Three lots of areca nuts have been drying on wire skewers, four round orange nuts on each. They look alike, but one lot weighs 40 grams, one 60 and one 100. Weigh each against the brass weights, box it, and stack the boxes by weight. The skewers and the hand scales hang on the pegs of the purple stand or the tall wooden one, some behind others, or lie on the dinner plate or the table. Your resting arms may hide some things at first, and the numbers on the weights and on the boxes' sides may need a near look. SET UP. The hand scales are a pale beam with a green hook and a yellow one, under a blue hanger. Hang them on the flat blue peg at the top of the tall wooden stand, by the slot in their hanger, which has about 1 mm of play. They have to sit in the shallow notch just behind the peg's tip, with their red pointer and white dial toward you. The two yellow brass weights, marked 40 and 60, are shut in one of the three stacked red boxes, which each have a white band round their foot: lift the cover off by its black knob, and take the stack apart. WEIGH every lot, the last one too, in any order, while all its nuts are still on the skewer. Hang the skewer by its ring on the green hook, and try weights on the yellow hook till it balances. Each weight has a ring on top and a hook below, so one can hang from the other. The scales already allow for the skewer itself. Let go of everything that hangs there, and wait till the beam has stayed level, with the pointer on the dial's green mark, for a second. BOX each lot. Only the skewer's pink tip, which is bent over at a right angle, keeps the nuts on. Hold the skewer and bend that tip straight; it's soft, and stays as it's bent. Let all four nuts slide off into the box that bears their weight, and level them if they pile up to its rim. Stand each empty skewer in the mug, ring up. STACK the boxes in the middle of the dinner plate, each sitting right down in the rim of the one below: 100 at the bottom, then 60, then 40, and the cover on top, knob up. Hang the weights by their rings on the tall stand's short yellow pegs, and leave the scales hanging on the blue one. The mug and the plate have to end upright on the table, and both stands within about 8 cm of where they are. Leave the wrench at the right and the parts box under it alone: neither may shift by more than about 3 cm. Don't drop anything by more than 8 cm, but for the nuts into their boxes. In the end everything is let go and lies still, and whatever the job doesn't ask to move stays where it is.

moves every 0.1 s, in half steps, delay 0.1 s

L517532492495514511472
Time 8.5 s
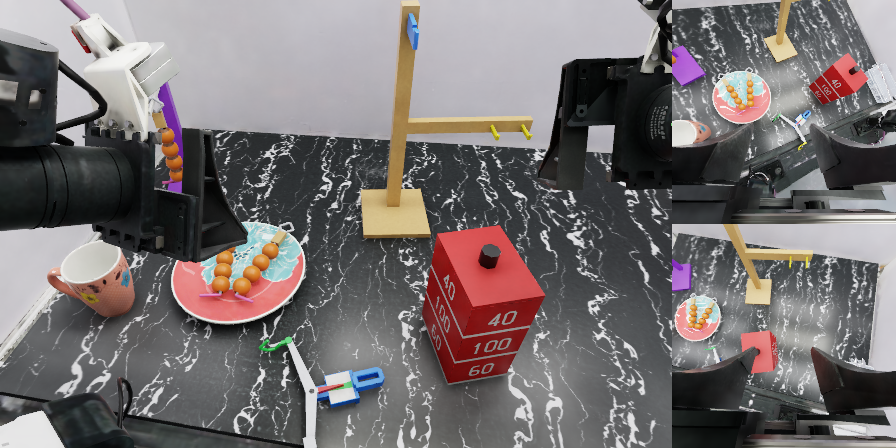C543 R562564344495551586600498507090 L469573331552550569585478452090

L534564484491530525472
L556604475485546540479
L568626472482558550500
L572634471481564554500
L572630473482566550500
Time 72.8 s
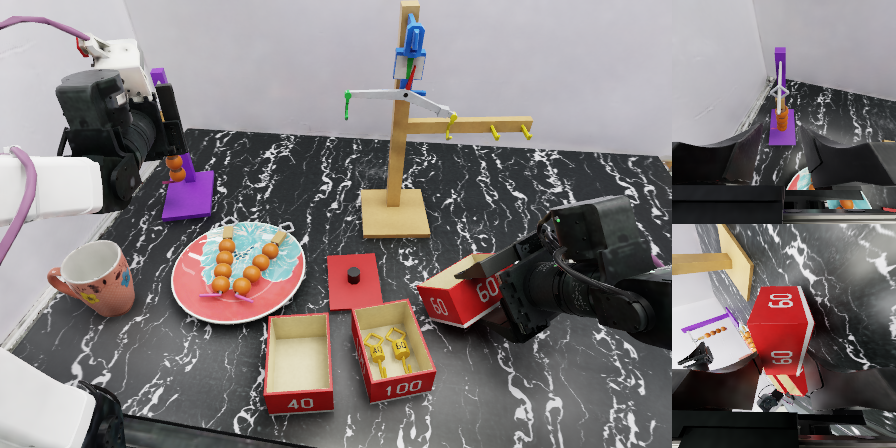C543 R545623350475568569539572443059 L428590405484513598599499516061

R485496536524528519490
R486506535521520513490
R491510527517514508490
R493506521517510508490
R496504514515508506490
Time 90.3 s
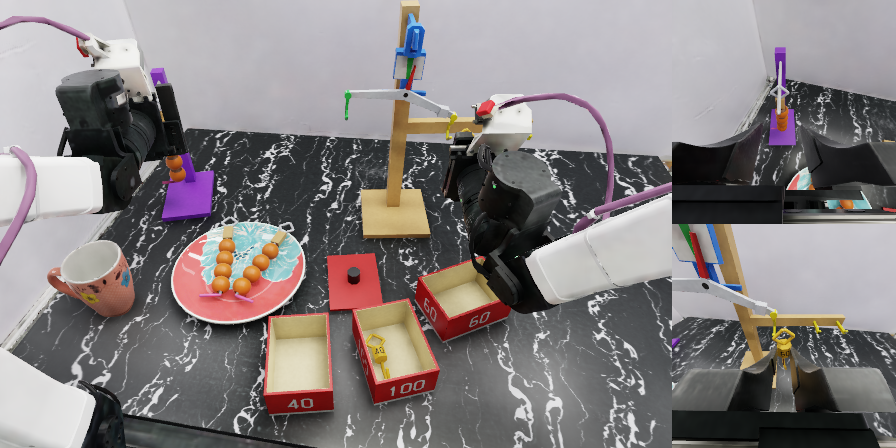C543 R546591393502483599600495497021 L428590405484513598599499516061

R502504500
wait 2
R498502504
R493504509500498500490
R488504513
R486508516500496500490
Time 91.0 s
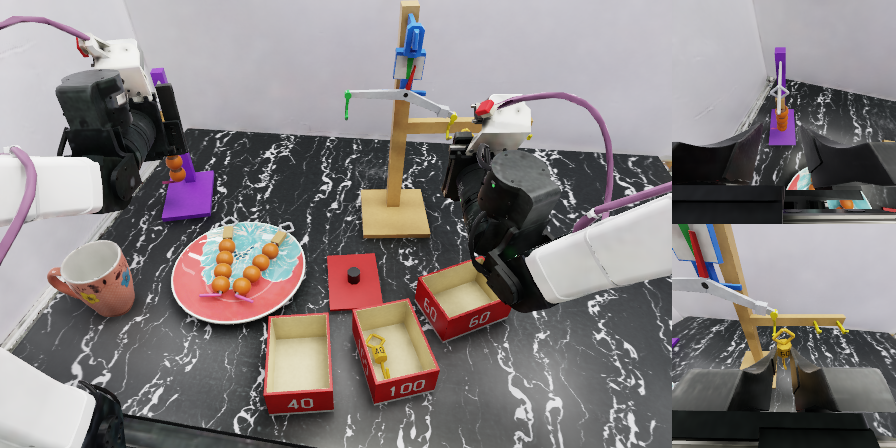C543 R545589394502482598600496497021 L428590405484513598599499516061

R484516518498494498490
R482526518496494498490
R482534516495494495490
R486534512495494495490
R489532509495494495490
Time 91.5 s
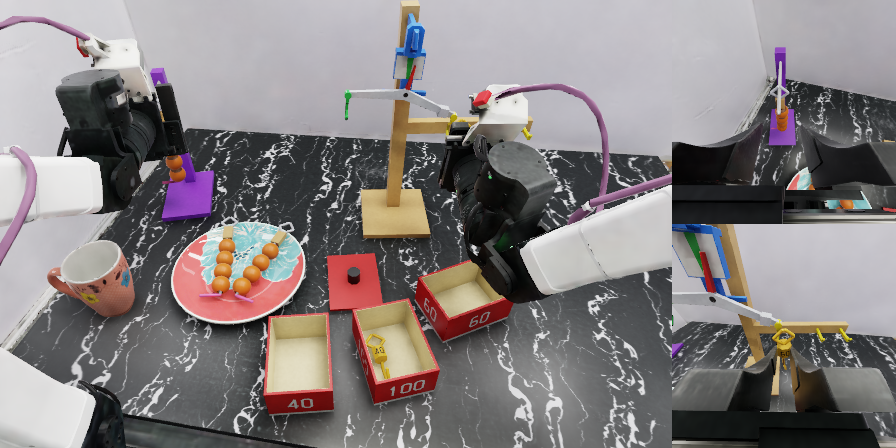C543 R544588396501481598600496498021 L428590405484513598599499516061

R491528507494496497490
R491528507494496497490
R493528505494496497490
R493526505494496497490
R496520503
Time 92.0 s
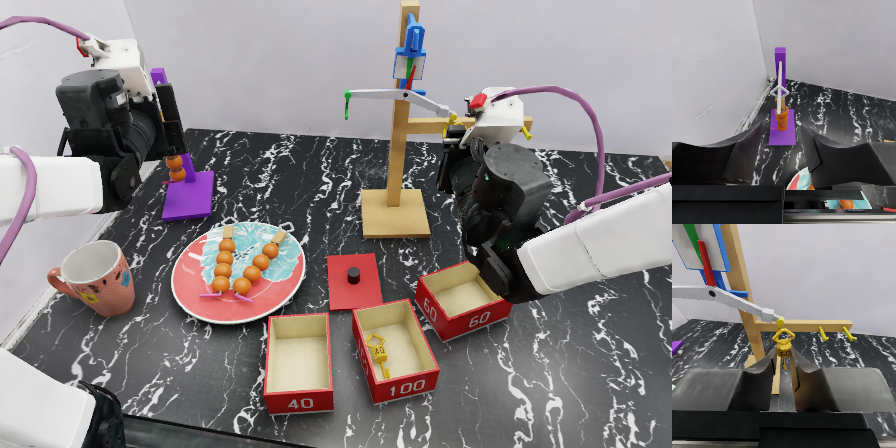C543 R543590396499483598600495500021 L428590405484513598599499516061

R498510502
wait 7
R500498502
R498500504
R495502505
R495504507
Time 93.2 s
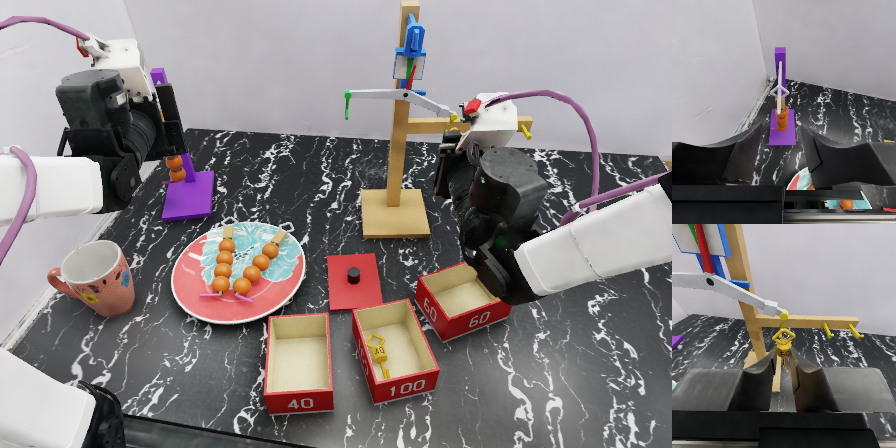C543 R542592397498484599600495501021 L428590405484513598599499516061

R495506507500500500490
R495506507
R495506509
R495506509
R497508512
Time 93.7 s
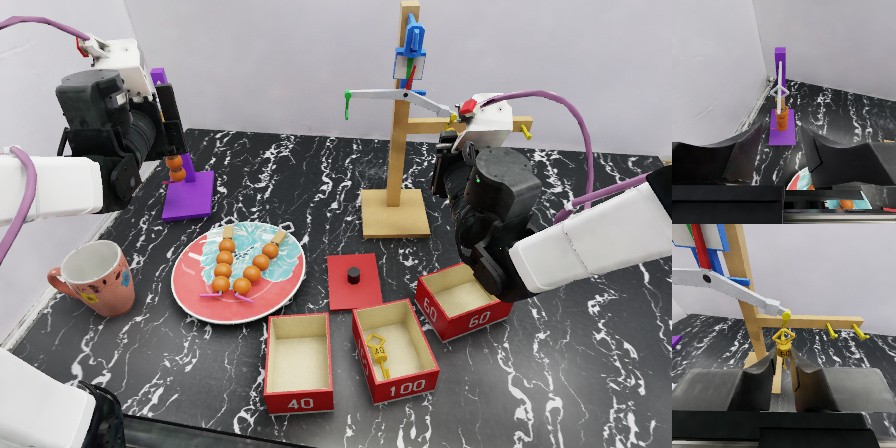C543 R541594399498485599600494501021 L428590405484513598599499516061

R498508514
R498508516500500500490
R498508518
R493510509502510500490
R492514503502520502490
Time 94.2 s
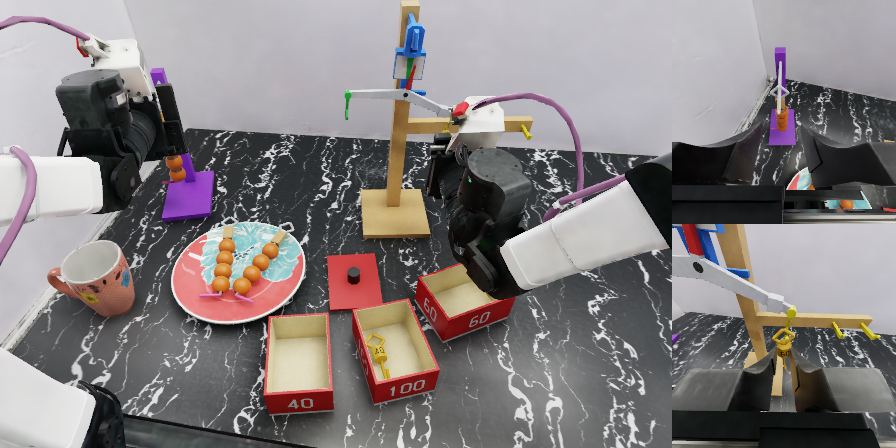C543 R540596401499485599600494500021 L428590405484513598599499516061

R494512497502530502490
R499506492504536502490
R505500491504528500490
R513502492502520498490
R517504494498514498490
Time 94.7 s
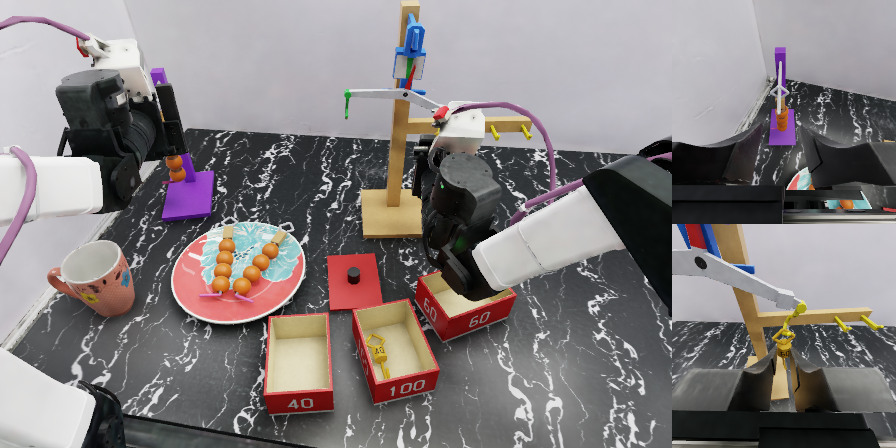C543 R538597401512483598599497487021 L428590405484513598599499516061

R515504496498510498490
R510504497498508498490
R508504497500506498490
R504502497
hold
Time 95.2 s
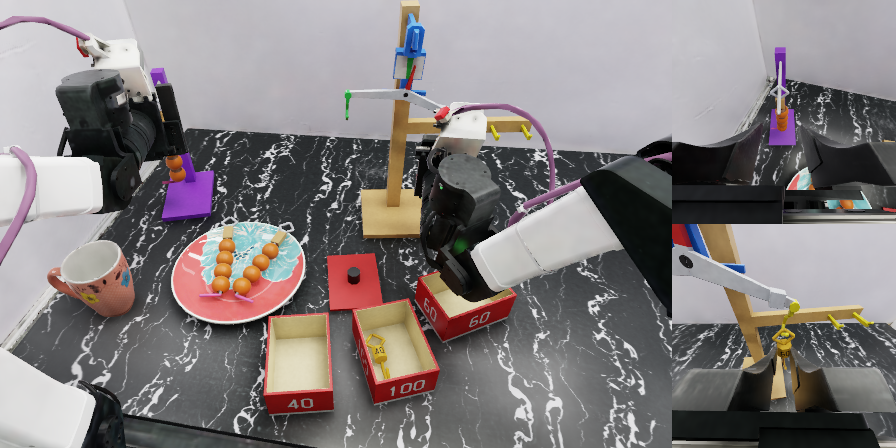C543 R540597401516484597599496483021 L428590405484513598599499516061

hold
hold
hold
hold
hold
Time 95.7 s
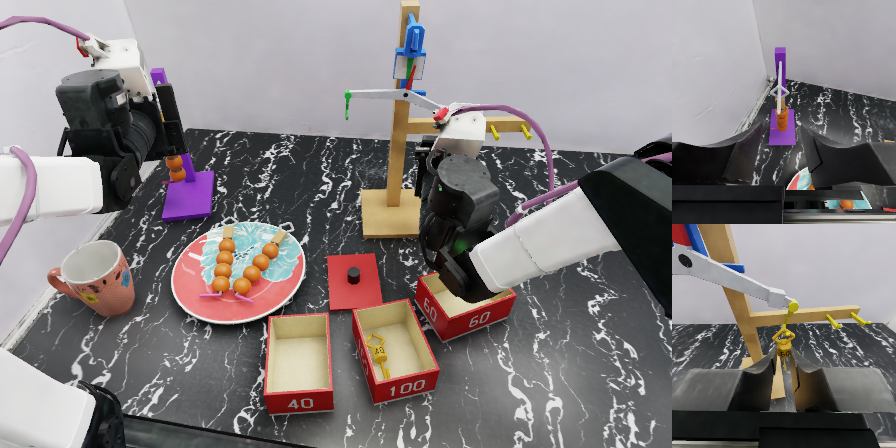C543 R540597401516483597598496483021 L428590405484513598599499516061

hold
hold
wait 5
L493502521500504500481
L487504541502506498481
L485504555502504498485
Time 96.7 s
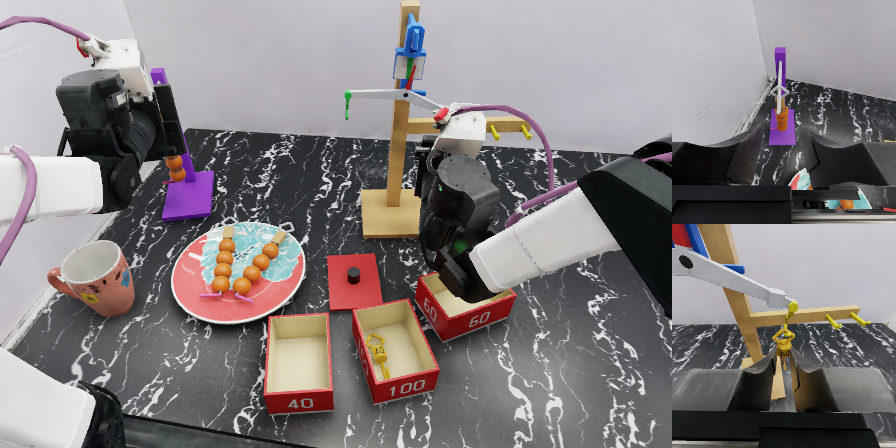C543 R540597401516483597598496483021 L427592407484515598599499516043

L486496561504504499500
L493486556506504499500
L495478554508506499500
L495480540508504499500
L495484526508504499500
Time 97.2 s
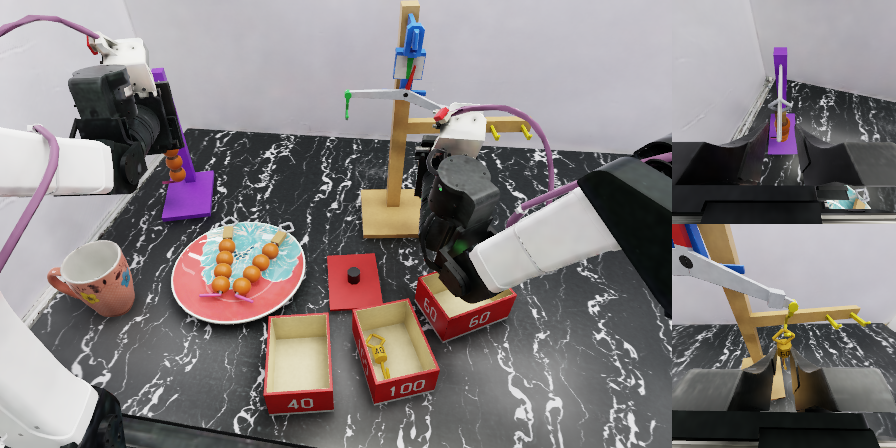C543 R540597401516483597598496483021 L426593415485516598599498515042

L496486516506502499500
L497484512506502499500
L497486512506502499500
L497486512506502499500
L497486510
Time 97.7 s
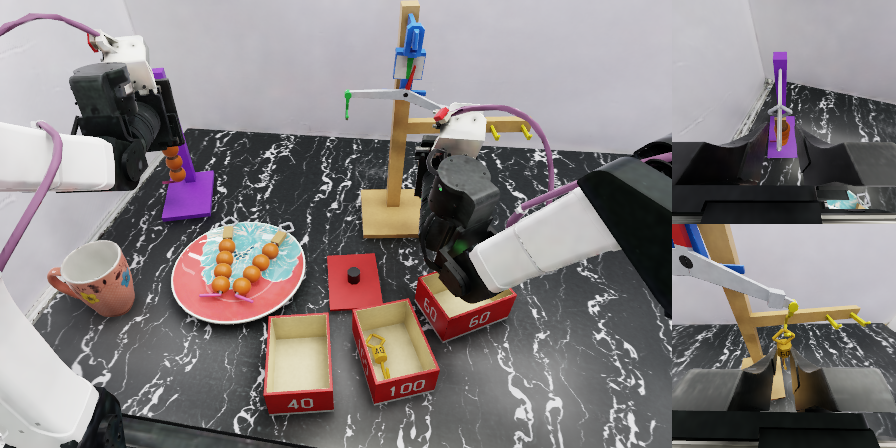C543 R540597401516483597598496483021 L426593416486514598599498515042

L499488508
L500492504
hold
hold
hold
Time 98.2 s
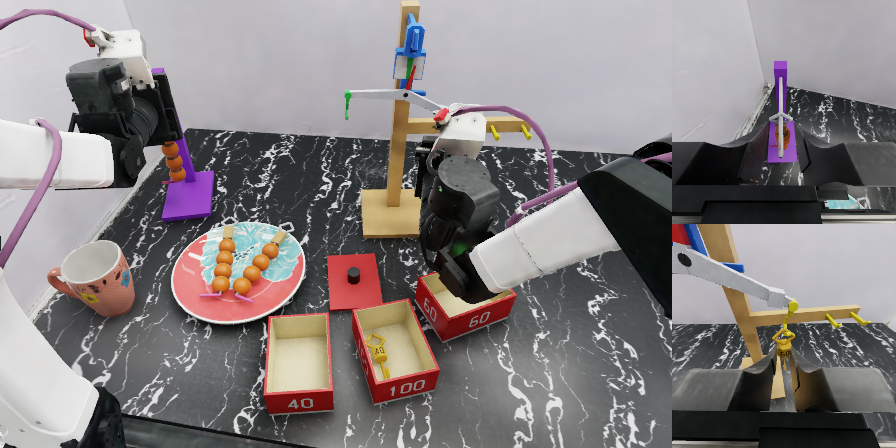C543 R540597400516483597598496483021 L426591417487512598599497514042

hold
R500500500498500498523 L500502498498500500460
R500500500498500498523 L500504498498500500460
R500500500498500500521 L500504498498500500471
L500504498498500500485
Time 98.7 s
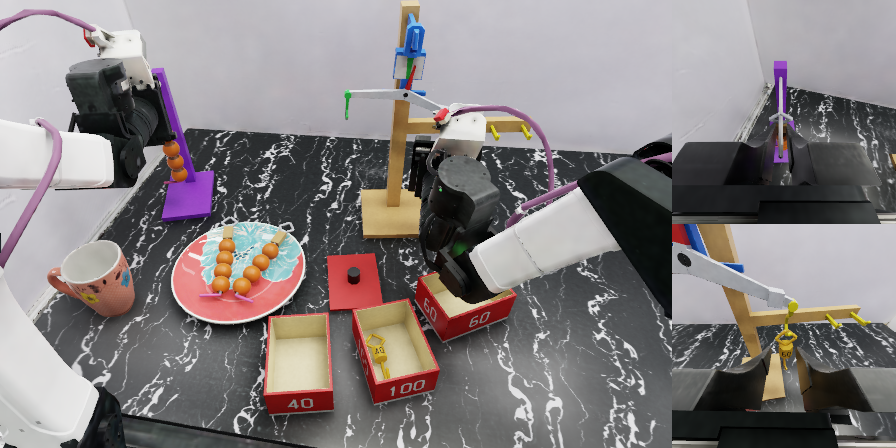C543 R540597400516483597598496483043 L426591417487512598599497514015

L500504498498500500485
L500504498498500500485
hold
R498502480
R495504459
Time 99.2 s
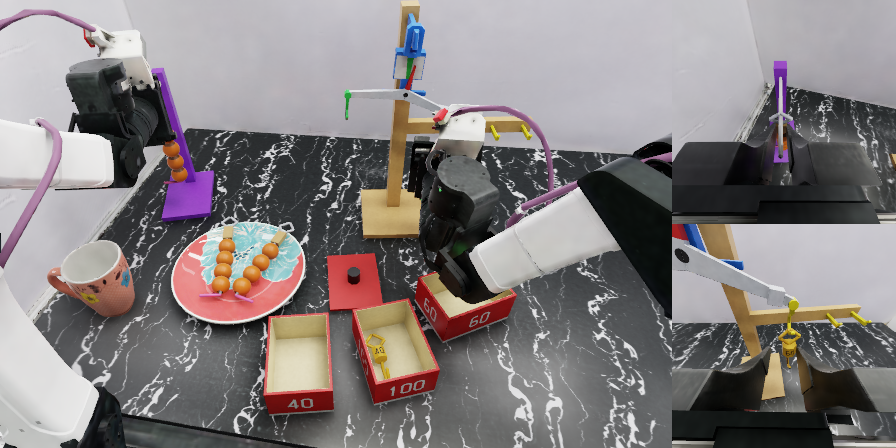C543 R540599399516485598598494483043 L426591417487512598599497514015

R500500448484490502500 L500498498
R507478446471482508500 L500492498
R513454459464478512500 L500488498
R512454469460474515500 L500484498
R508492483465480508500 L507482479
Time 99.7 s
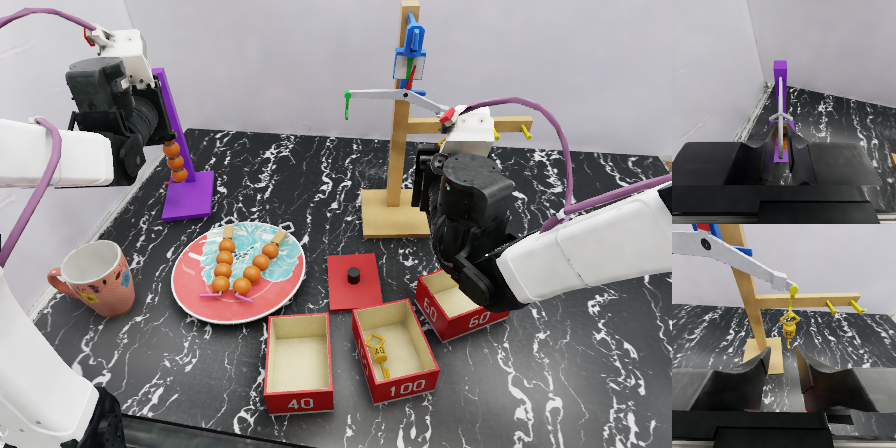C543 R540593390506500600600497494043 L426591418487514598599497514015

R503530494470486500500 L513482459
R494536501478490499500 L515480443
R493516505490494501500 L516482433
R497498510 L514488437
R499488512 L515494443
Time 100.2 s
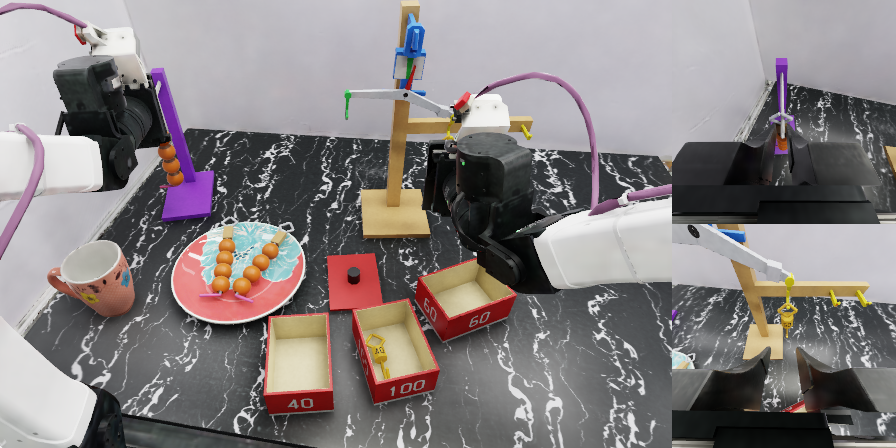C543 R540599388502513599600495499043 L427589410487514598599498513015

R499484512 L513494441
R501486510 L512494437
R501492506 L510496451
L508498469
L504504484
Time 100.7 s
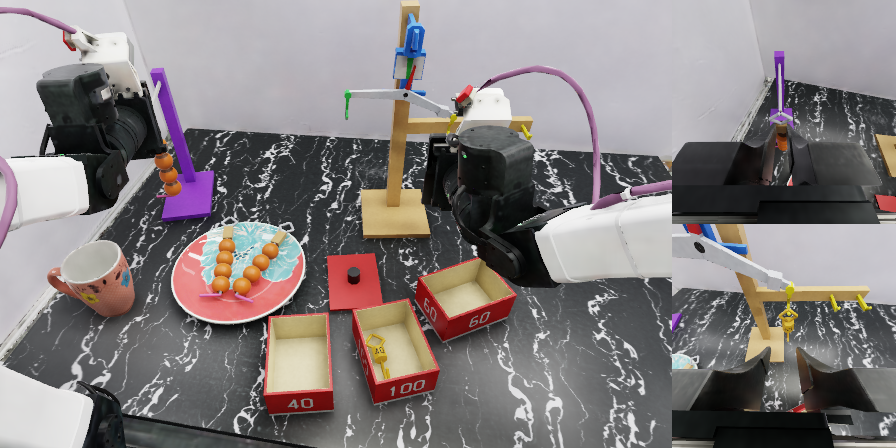C543 R540597389501512599600496499043 L428586402488513598599497512015

L503512490
L503512490
L503510490
L503506490
L501496494
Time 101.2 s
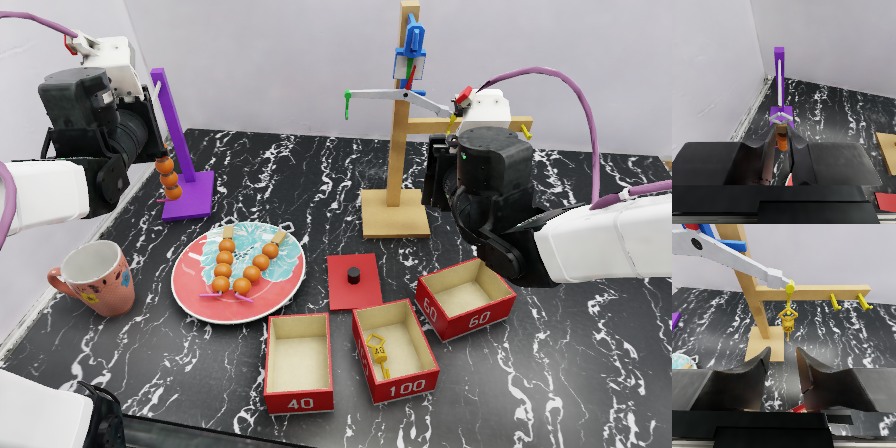C543 R540598389501512599600496499043 L429589401487515598599498513015

L498488498
L498486500
L500490502
L500494502
L502496502
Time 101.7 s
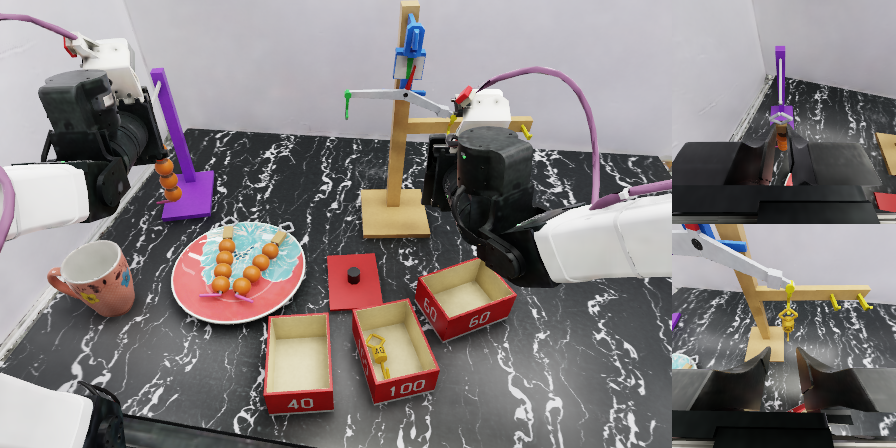C543 R540597389501512599600496499043 L429588400486514598599497514015

hold
hold
hold
hold
hold
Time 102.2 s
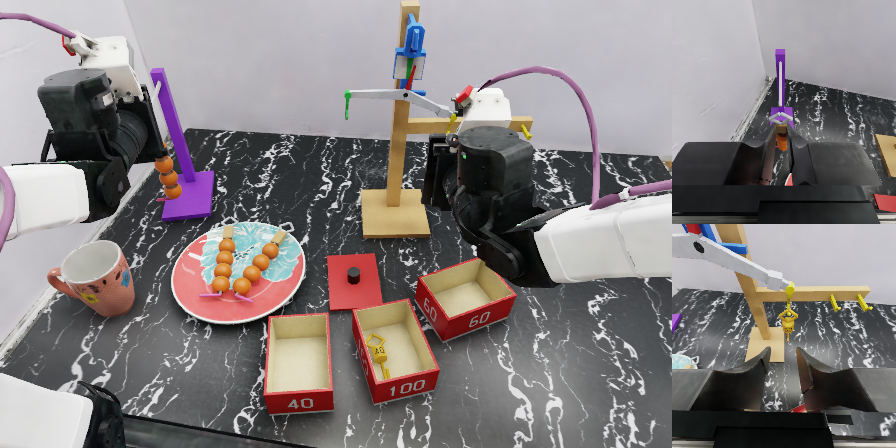C543 R540597389501512599600497499043 L429587400487513598599497514015

L535500496500508500490
L568496490500514502490
L609492483500522502490
L625484479500526502490
L628486475500524502490
L626492477496522501490
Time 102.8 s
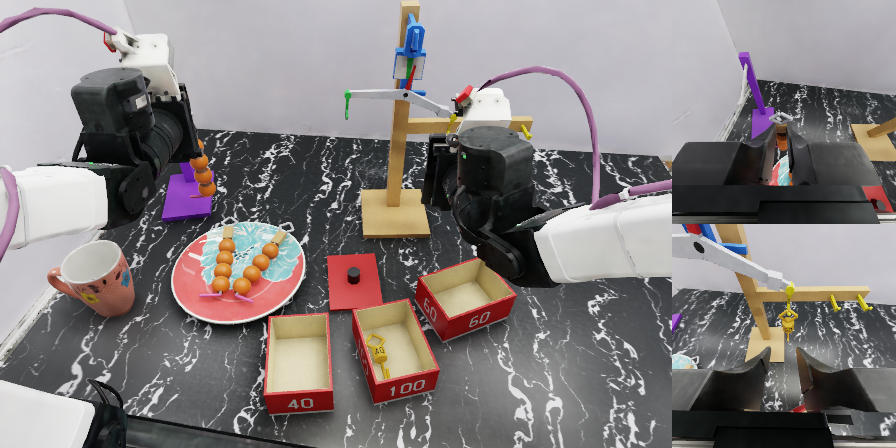C543 R540597389501512599600497499043 L450585398503510599600498498015

L624494477496522501490
L625490481496522501490
L625484487496520501490
L628478492498520502490
L630480492498520504490
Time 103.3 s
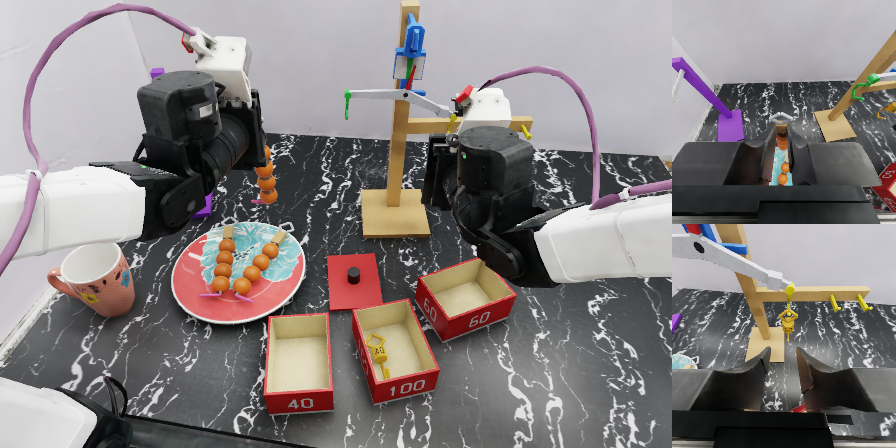C543 R540597389501512599600497499043 L480583392523511597597498477015

L630482490498522504490
L611488498498518504490
L592492507498514504490
L560504521498506504490
L542510535
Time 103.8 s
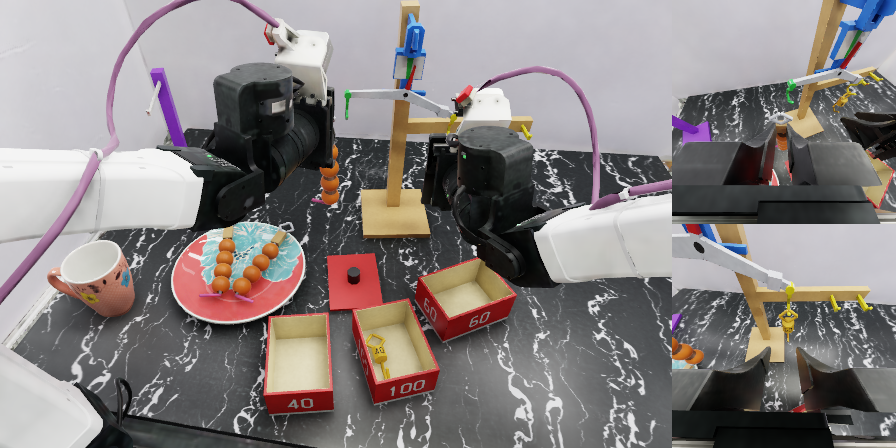C543 R540597389501512599600497499043 L500584390536513593593499464015

L522506531
L513494524
L506478517504496497490
L504472517506496497490
L504472515504498497490
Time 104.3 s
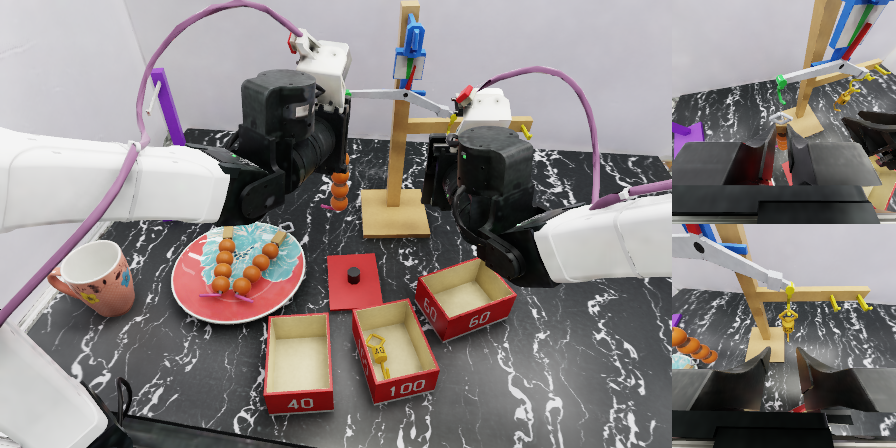C543 R540597389501512599600497499043 L502586392535514593594500465015

L504478513
L501492508
L502506502
L500512500
L500508500
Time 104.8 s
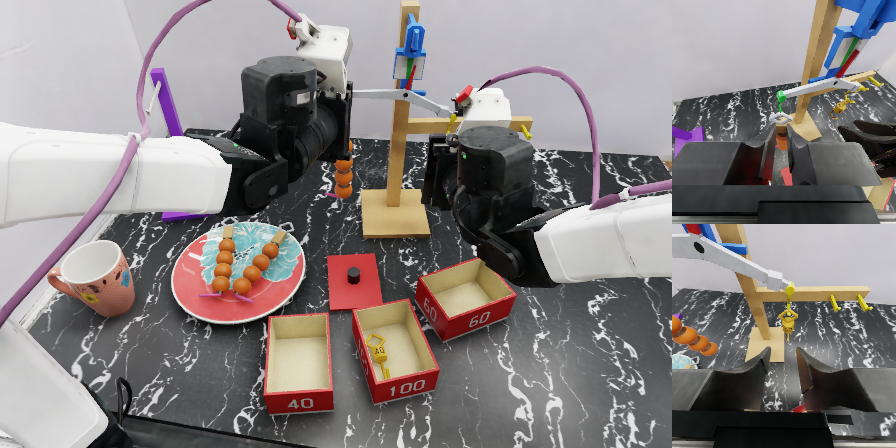C543 R540597389501512599600497499043 L502583393535512593594499465015

L498504500
hold
hold
L498504500
L498504500
L496504500
L498502500
L498502500
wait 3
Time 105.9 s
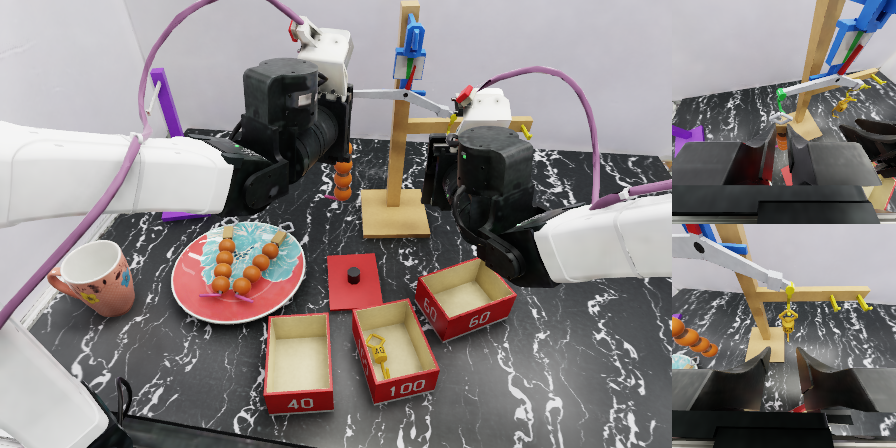C543 R540597389501512599600497499043 L502584393534513593594499465015

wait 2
L501502504500498500490
L503504510
L506508515500496502490
L508510519
L506508515
L503502508
L501496506
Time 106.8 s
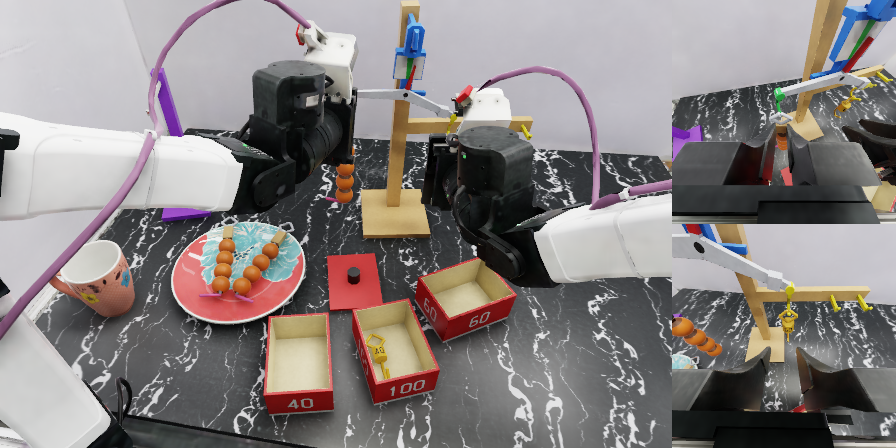C543 R540597389501512599600497499043 L503586395534515593594500466015

L500492504
L501492504
L501492504
L501492504
L501494504
L502496502
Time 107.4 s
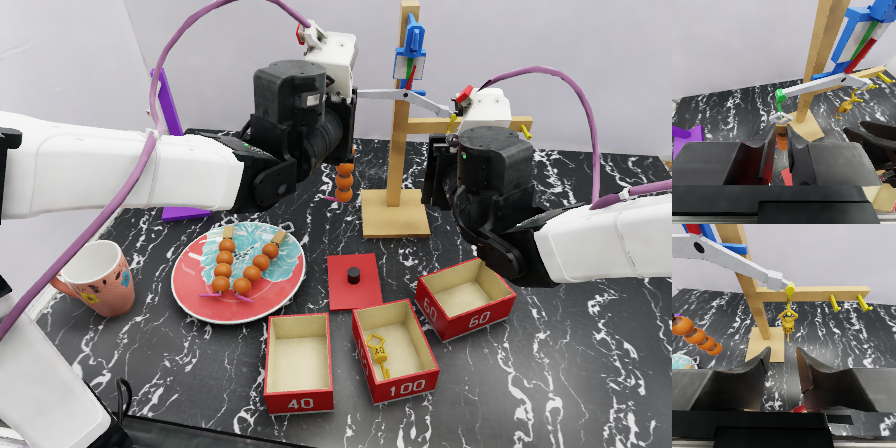C543 R540597389501512599600497499043 L503586396533515593594500467015

L502496500
L502496500
hold
hold
hold
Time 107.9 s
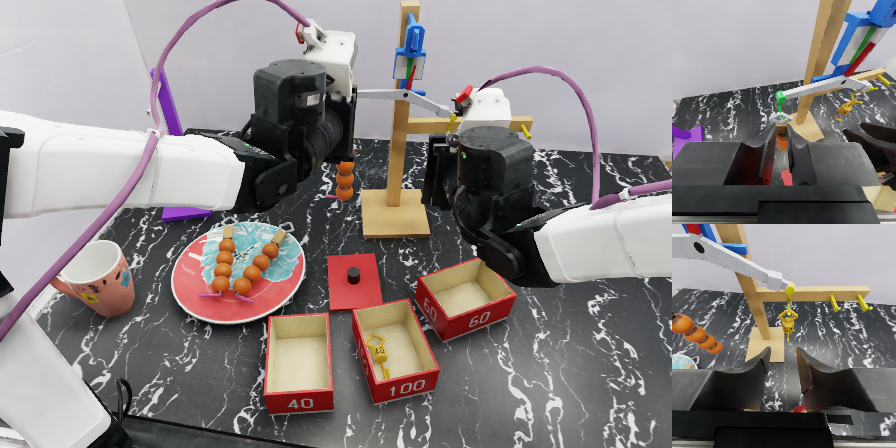C543 R540597389501512599600497499043 L503585396533514594594500467015

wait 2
L504504500
L506506503498500502490
L507508507
L507508507
L507510505
L505512505
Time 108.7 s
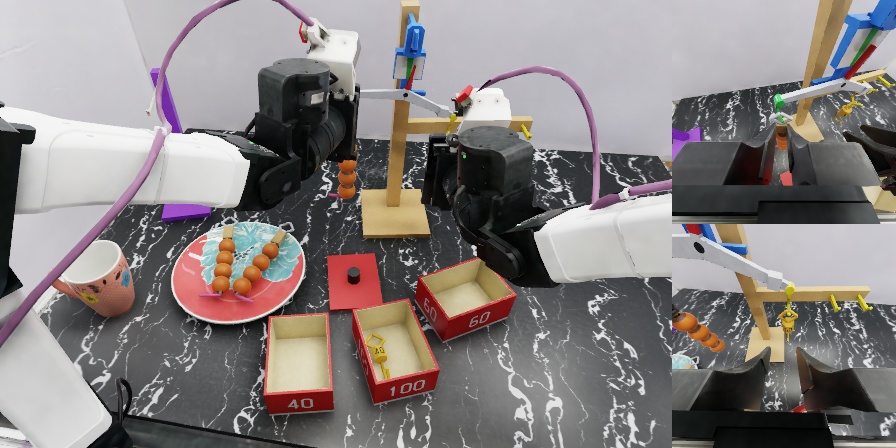C543 R540597389501512599600497499043 L504586397533514594594500467015

L501514510498498502490
L496514516498496502490
L492514519498496502490
L489514523496494501490
L492514515500488500490
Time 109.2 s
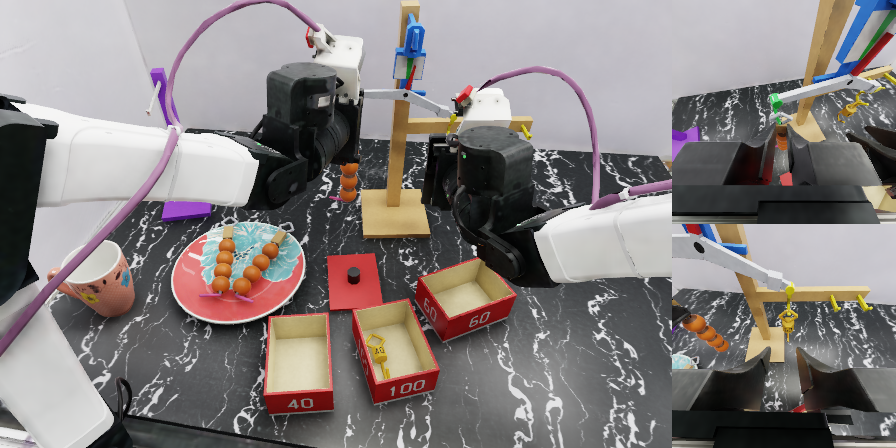C543 R540597389501512599600497499043 L505589399531516594595501468015

L497516506502484498490
L502526498502482498490
L507532495504484497490
L511540491502486496490
L509548491500486496490
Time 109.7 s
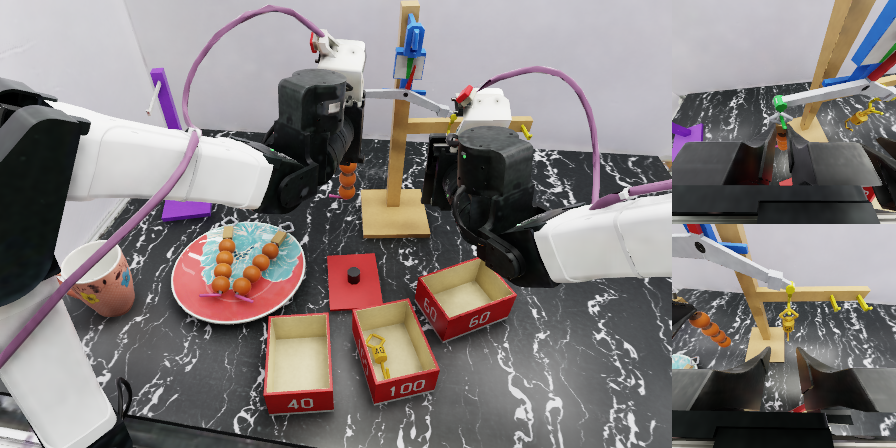C543 R540597389501512599600497499043 L505590402523512597597501477015

L503544488498488498490
L497540488496492500490
L494536487494496501490
L492536487494498501490
L494538487492500503490
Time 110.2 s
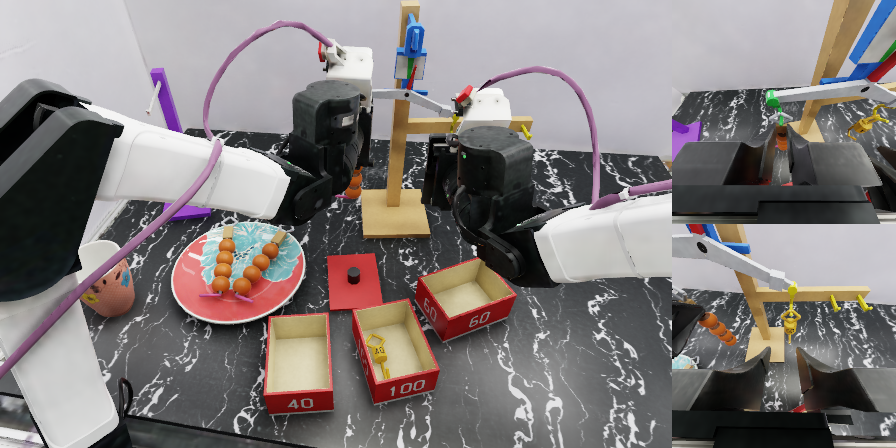C543 R540597389501512599600497499043 L507591402519509598598500481015

L494538487492500503490
L496534487492500503490
L497526490494500503490
L499516494
L500508496
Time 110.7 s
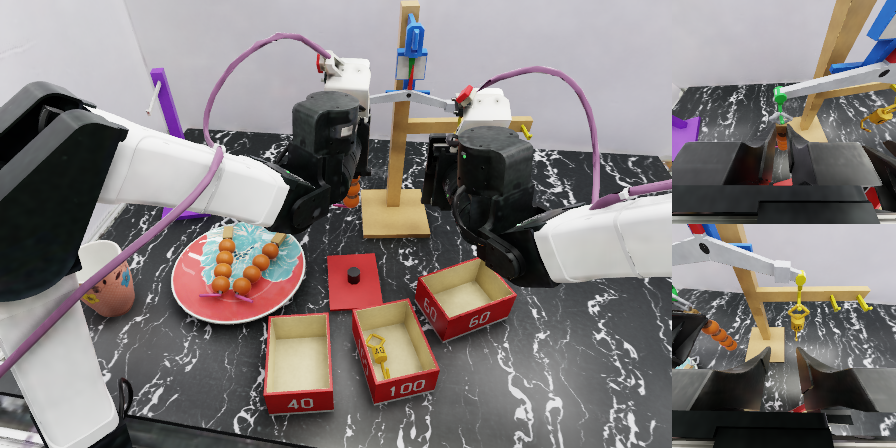C543 R540597389501512599600497499043 L506595401518511598598500481015

L500504498
L498504498
L500504498
L500504498
hold
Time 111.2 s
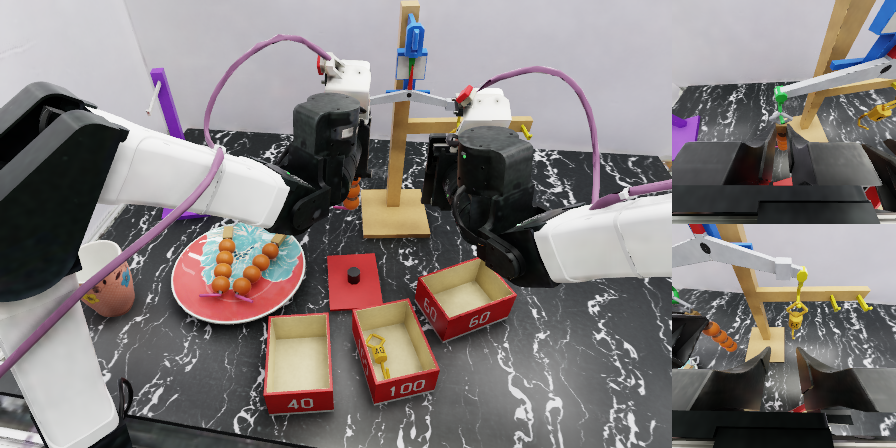C543 R540597389501512599600497499043 L506595400518512598598500481015

hold
hold
hold
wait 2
L500498502500500500527
L500498502500500498527
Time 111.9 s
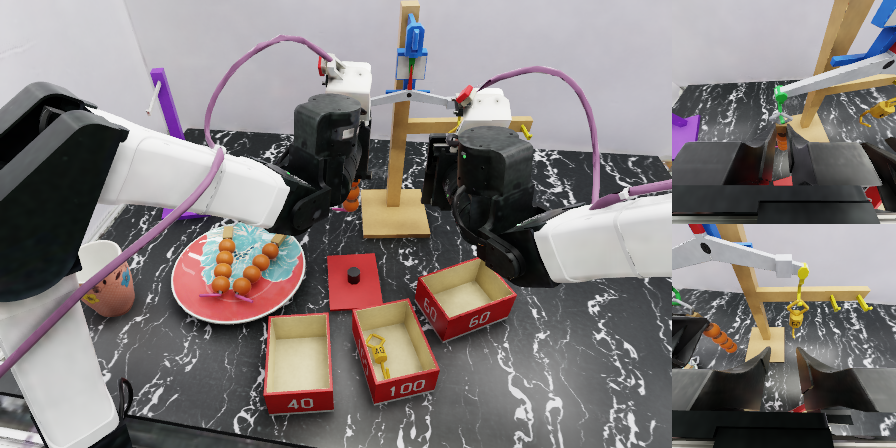C543 R540597389501512599600497499043 L506596400518513597598500481027

L500498502500500498525
hold
hold
hold
hold
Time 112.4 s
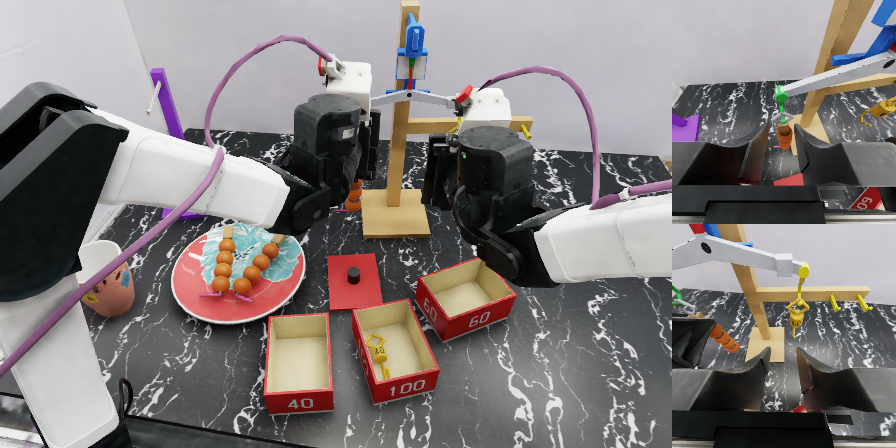C543 R540597389501512599600497499043 L506596400518513597598500481041

L495494475
L492490449
L486488432
L485474428
L486470454504498497500
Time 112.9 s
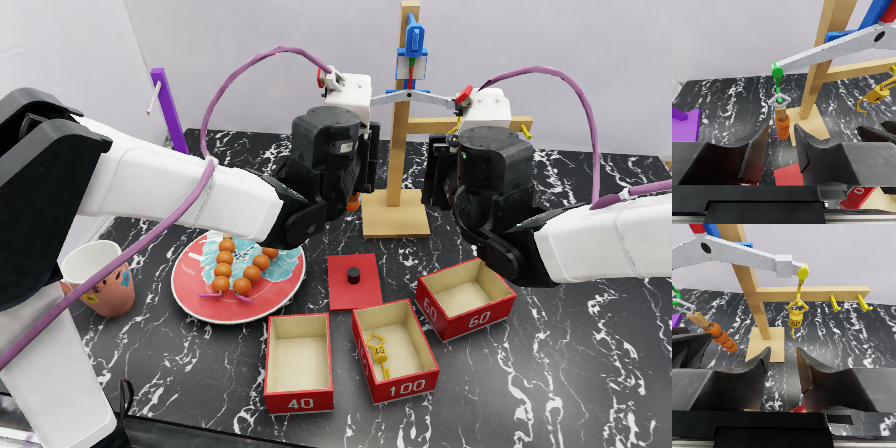C543 R540597389501512599600497499043 L505596391521513597598500479041

L485482478
L489494495
L490502497
L492502497
L492502497
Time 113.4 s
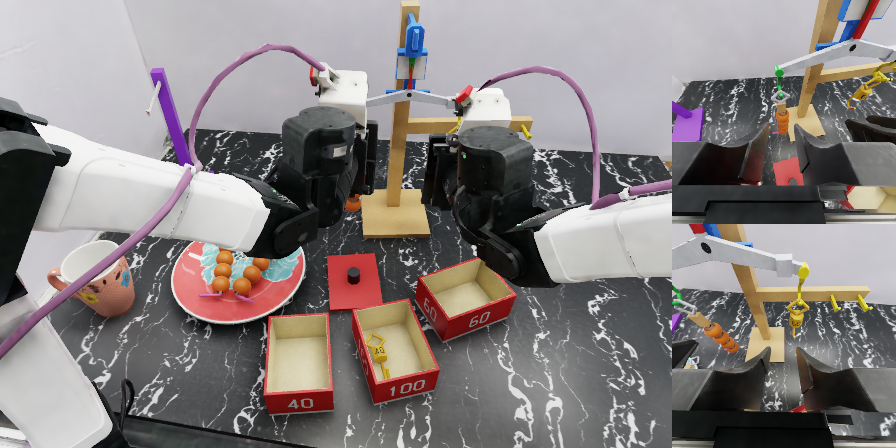C543 R540597389501512599600497499043 L504595389519513597598500481041

L496498498
L496496498
L500494500
L500494500
hold
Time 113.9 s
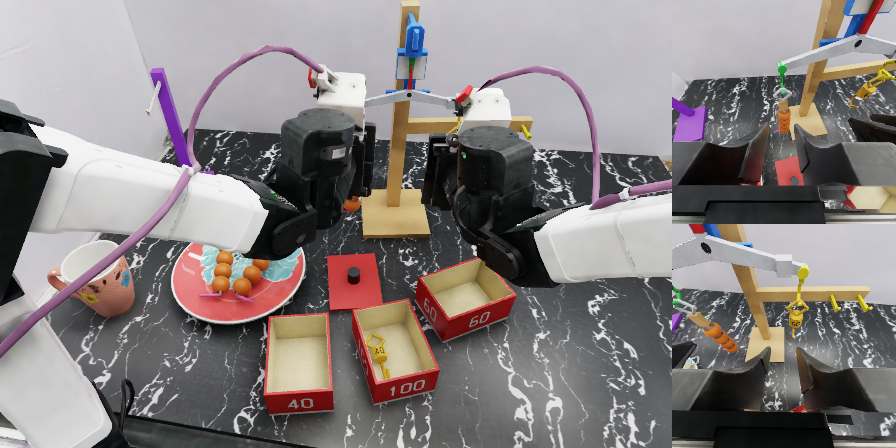C543 R540597389501512599600497499043 L504594389519513597598500481041

hold
hold
hold
hold
hold
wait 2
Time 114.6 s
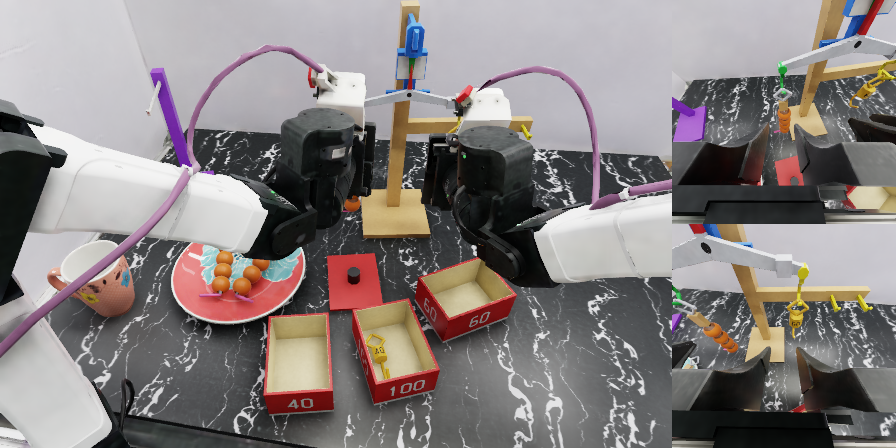C543 R540597389501512599600497499043 L504594389519513597598500481041

hold
hold
hold
hold
hold
